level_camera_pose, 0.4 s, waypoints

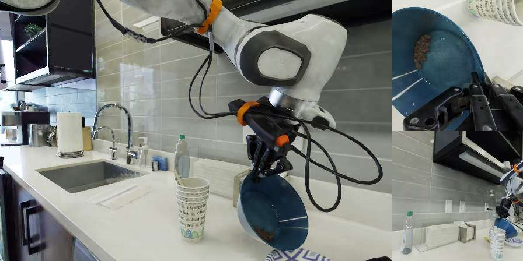R 145 155 523, -22 89 39, -44 -45 78, 4. Camera 341, 0 9 100, 100 -1 0
R536539381478589539456455578004

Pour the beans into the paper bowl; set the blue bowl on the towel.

R538538377473582550460443572000
